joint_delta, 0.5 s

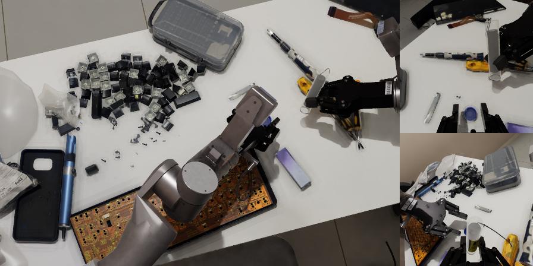R joints -1 55 -11 -81 48 22 65, 397 -251 77, 30 88 -37, 72 -46 -52, 18. L joints -18 10 57 -97 -22 43 2, 394 -164 45, 46 -69 -56, -83 -56 0, 34. Camera 113 31 1076, 26 -7 -96, -25 -97 0

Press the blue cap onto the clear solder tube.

R501502497500504498498482 L504499509527506470498499
